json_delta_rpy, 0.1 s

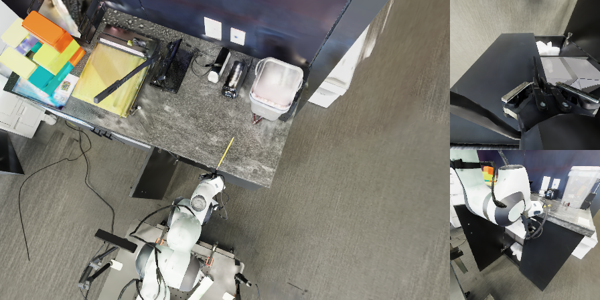R 686 34 229, 45 3 -89, -6 100 0, 12. Camera 574 -81 1833, 16 7 -98, 40 -92 0

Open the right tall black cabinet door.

{"arm": {"position": {"x": -13.8, "y": -5.3, "z": 0.0}, "rotation": {"roll": -0.1, "pitch": 1.2, "yaw": 0.8}, "grip": 0.00}}
